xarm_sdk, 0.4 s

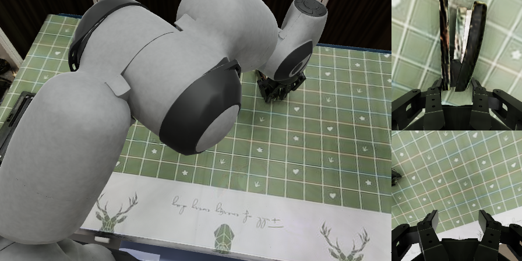R 452 -363 268, 0 6 -100, -33 -94 -5, 61. L 570 -123 22, 0 1 -100, 43 -90 -1, 37. Camera 6 -5 812, 45 10 -89, 20 -98 0
right.set_servo_cartesian([451.9, -362.8, 267.5, -176.9, 0.9, -19.5])
right.set_gripper_position(606)
left.set_servo_cartesian([570.0, -122.8, 22.0, -179.6, -0.1, 25.7])
left.set_gripper_position(365)

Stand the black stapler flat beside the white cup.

right.set_servo_cartesian([461.1, -293.8, 263.5, -170.9, 3.4, -15.3])
right.set_gripper_position(662)
left.set_servo_cartesian([566.4, -118.7, 61.6, -180.9, 0.3, 25.1])
left.set_gripper_position(0)
